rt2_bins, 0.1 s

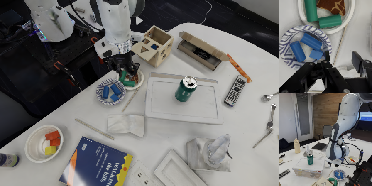R 395 59 150, 9 -5 -99, 91 40 6, 43. Camera 693 -178 728, -30 34 -89, 74 68 1

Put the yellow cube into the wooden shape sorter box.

0 129 106 126 127 126 135 128
